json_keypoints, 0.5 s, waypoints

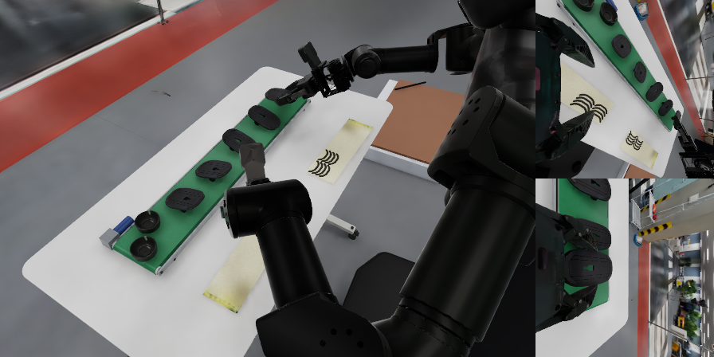R 600 -349 85, 83 -3 -56, -3 -100 0, 80. L 418 156 106, 41 -50 -76, -77 -64 0, 96. Camera 113 645 799, 33 -62 -72, -88 -47 0
{"right": {"points": [500.6, -346.0, 152.2, 601.3, -299.5, 84.4, 598.0, -399.4, 84.7]}, "left": {"points": [369.1, 216.0, 198.2, 373.3, 119.3, 106.6, 462.8, 193.2, 106.2]}}

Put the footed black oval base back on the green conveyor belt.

{"right": {"points": [527.0, -380.4, 146.9, 617.3, -338.9, 66.1, 614.4, -428.1, 66.4]}, "left": {"points": [369.0, 216.0, 198.1, 373.4, 119.3, 106.5, 462.7, 193.3, 106.1]}}
